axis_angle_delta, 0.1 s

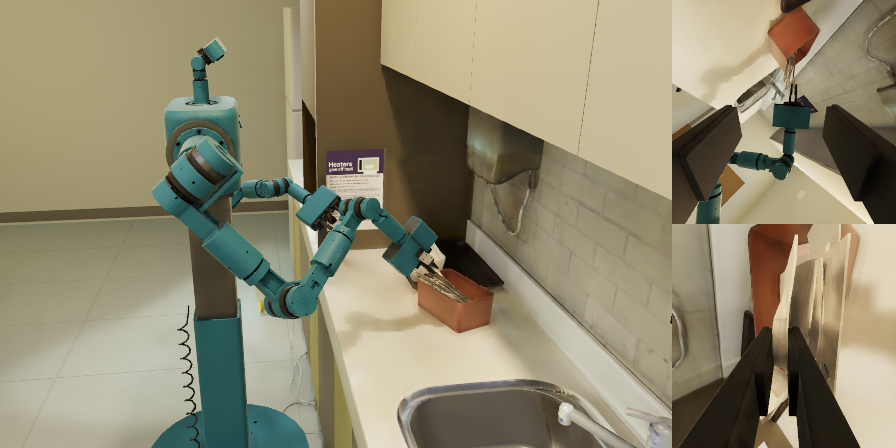R 617 -231 172, 66 26 -71, -65 -27 -70, 8. L 408 114 191, 53 -82 -22, 71 28 64, 54. Camera 125 -1769 884, 13 93 -34, 99 -14 0

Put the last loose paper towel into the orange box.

right rotation: 0.69 0.27 0.67 0.1; gripper: 2.5
left position: 0.0 0.0 0.0; gripper: 5.4
